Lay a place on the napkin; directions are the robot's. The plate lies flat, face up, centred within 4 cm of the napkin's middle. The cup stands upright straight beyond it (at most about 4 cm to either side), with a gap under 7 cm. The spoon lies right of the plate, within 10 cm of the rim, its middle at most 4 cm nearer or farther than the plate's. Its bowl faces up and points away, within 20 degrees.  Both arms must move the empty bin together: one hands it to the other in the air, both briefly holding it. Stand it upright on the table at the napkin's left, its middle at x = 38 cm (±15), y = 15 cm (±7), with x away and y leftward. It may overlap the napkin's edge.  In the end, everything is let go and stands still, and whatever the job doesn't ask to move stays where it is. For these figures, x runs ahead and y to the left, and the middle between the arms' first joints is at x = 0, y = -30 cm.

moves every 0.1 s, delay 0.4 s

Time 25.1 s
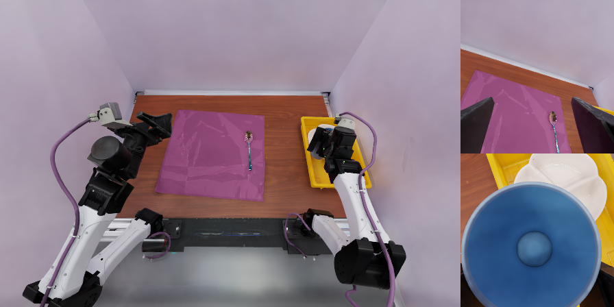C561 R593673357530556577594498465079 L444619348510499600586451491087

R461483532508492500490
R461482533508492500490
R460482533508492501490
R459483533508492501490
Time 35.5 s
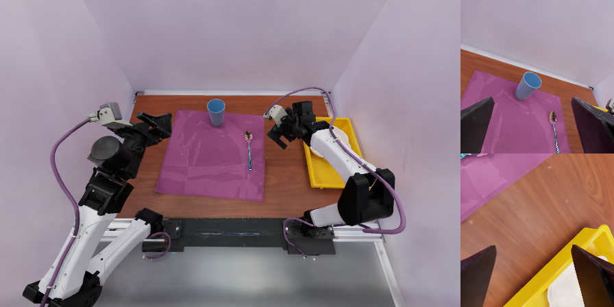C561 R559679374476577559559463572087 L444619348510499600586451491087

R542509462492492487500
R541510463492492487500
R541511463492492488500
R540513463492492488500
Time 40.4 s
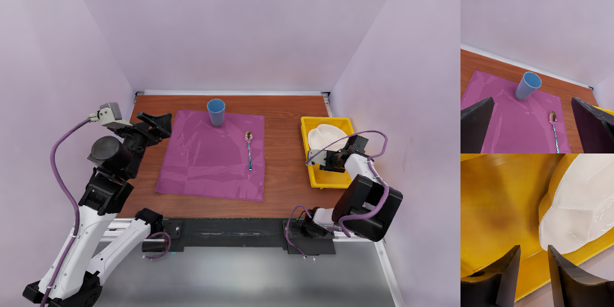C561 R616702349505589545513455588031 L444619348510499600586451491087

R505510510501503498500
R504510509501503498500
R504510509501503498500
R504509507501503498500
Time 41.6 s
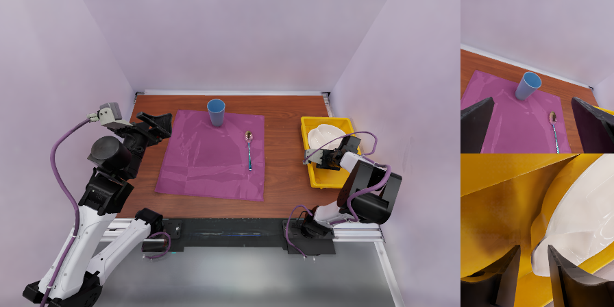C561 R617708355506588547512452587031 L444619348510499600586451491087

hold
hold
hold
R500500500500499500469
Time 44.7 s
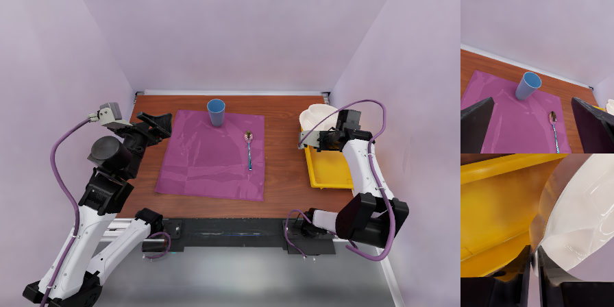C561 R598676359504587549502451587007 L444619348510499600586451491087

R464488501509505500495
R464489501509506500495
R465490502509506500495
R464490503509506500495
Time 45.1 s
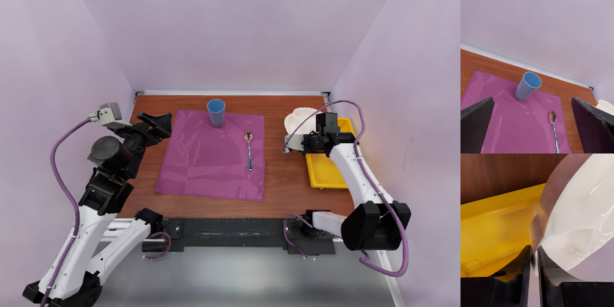C561 R583678357501588548498452588007 L444619348510499600586451491087

R464491504509506501495
R465493505508507501495
R463491507509506501495
R461489509510506502495
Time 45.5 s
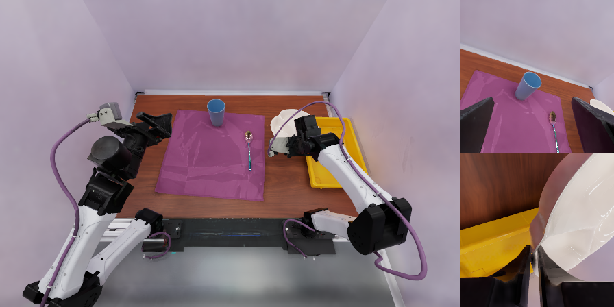C561 R571678355500588548495452588007 L444619348510499600586451491087

R460484512511506502495
R457480515513506504495
R455478517514506504495
R456479516514506505495
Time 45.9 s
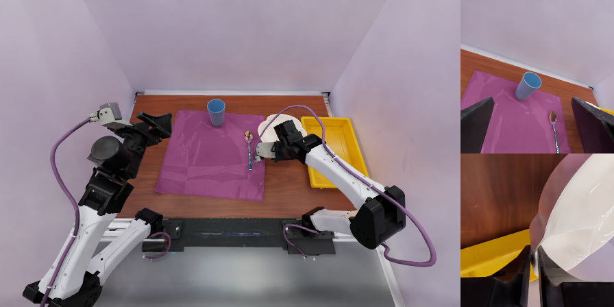C561 R557683351500590544491456589007 L444619348510499600586451491087

R455480515513506505495
R454480514513506505495
R454480514513506505495
R453480513512505505495
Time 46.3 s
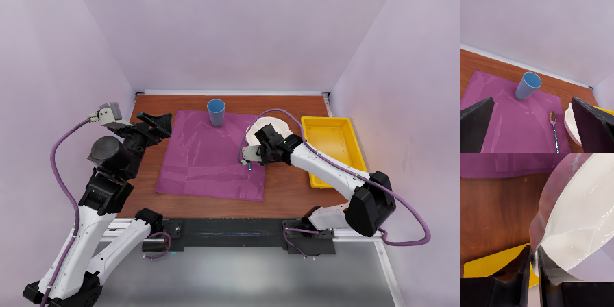C561 R543685351499590544488456589007 L444619348510499600586451491087

R453481513512505505495
R454481513512505505495
R454482511511504505495
R454482510511504504495
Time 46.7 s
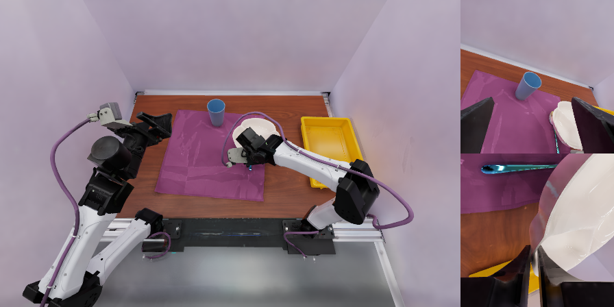C561 R529686350498589545486456589007 L444619348510499600586451491087

R455482510511504504495
R454482509510504504495
R455483508510504504495
R457483507509504504495
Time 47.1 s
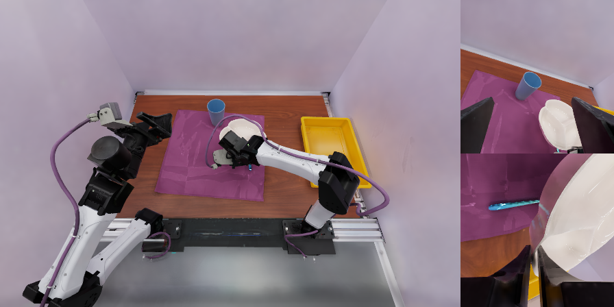C561 R515688350496589545485455588007 L444619348510499600586451491087

R459489507510504503495
R460494507509503503495
R463498507509504503495
R473507508509504503495
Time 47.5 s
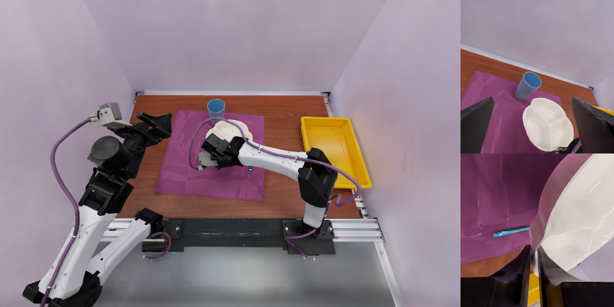C561 R500690350493589546483454587007 L444619348510499600586451491087

R482512510510505504495
R489513512510505504495
R491508513511505505495
R495508509509505503495
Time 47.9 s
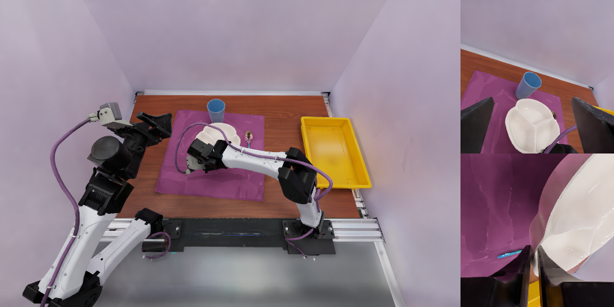C561 R489696349493589545481455587007 L444619348510499600586451491087

R497506507507504503495
R498504505507504502495
R499502504506504502495
R499502503505504502495
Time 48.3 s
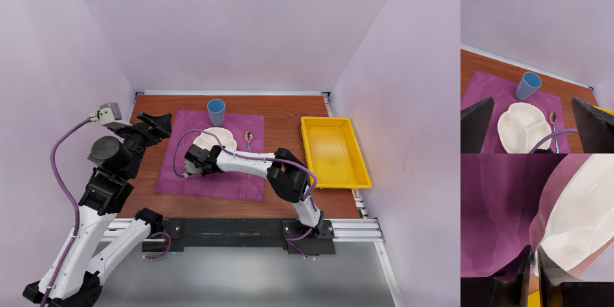C561 R487704349493589545481455587007 L444619348510499600586451491087

R500504502504503501495
R501506501503503500495
R502507500503503499495
R503509498502503499495
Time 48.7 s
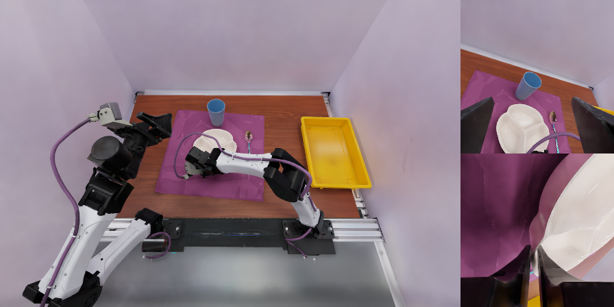C561 R487706349493589545482454587007 L444619348510499600586451491087

R504508497501503499495
R505506497501503499495
R506505498501503498495
R506504498501502498495
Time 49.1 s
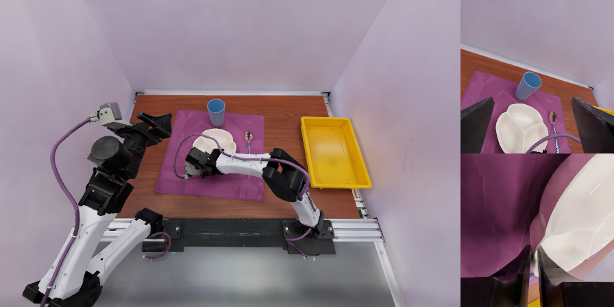C561 R486708349492588546483453587006 L444619348510499600586451491087

R506504498501502498495
R506504498501502498495
R506503498501502498495
R506502498501502498495
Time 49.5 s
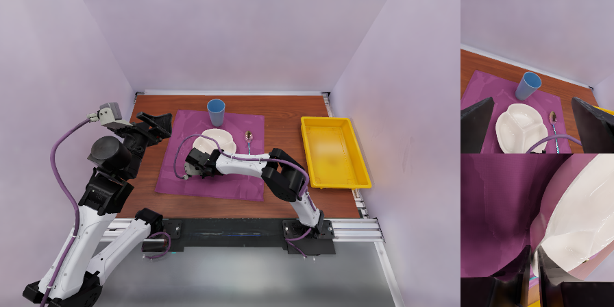C561 R486708349491588546483453587006 L444619348510499600586451491087

R506502498500502498495
R506502498
R505501499
R504501499
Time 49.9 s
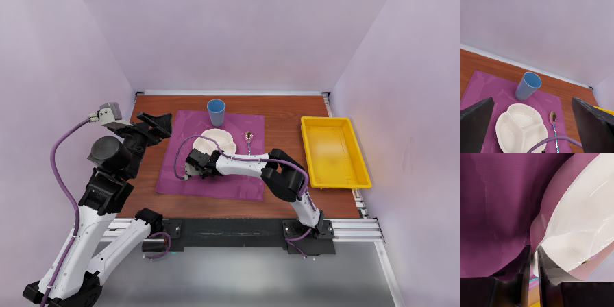C561 R486709349491588547483452586006 L444619348510499600586451491087

R503500500
R503500500
R503500500
R502500500
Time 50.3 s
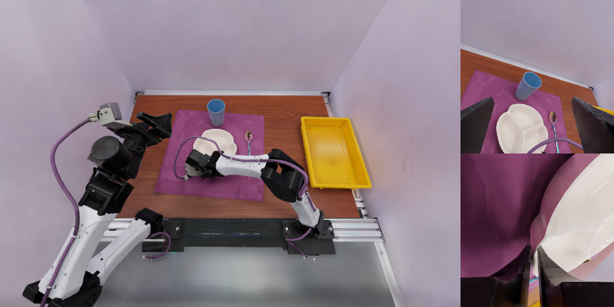C561 R486709349492588547485452586006 L444619348510499600586451491087

R502500500
hold
hold
hold
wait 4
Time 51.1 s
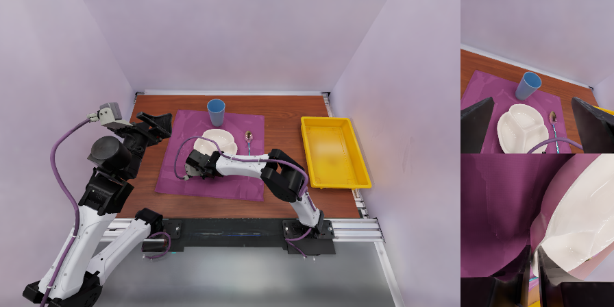C561 R487709349493588547485452586006 L444619348510499600586451491087

hold
R499500501500500500533
R499500501500500500533
R497499502501500501529
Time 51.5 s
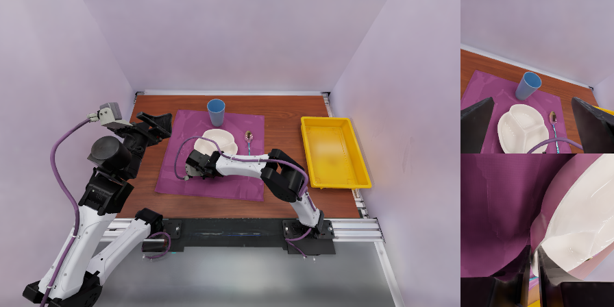C561 R487709349493588547484453587006 L444619348510499600586451491087

R492496504502500504500
R490494505503500506500
R490494505503500506500
R491494504502500505500
R495482496502500504500
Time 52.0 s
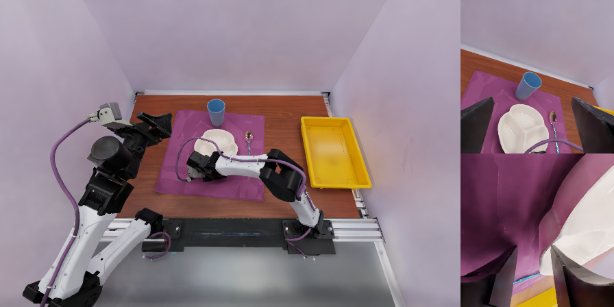C561 R490711347498589545482456588038 L444619348510499600586451491087

R498470488
R503459482501501502500
R506448476501502503500
R516449480501508505500
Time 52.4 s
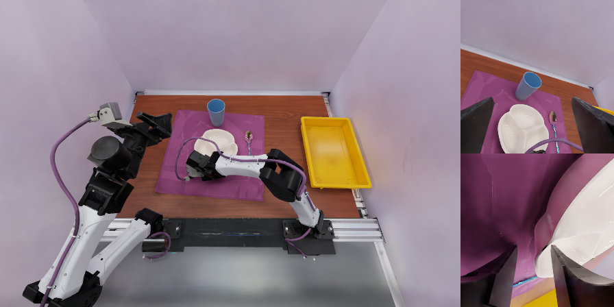C561 R488711348495589546483454587038 L444619348510499600586451491087

R527454485501513506500
R540469494501519506500
R550483498500522504500
R556493502500525503500
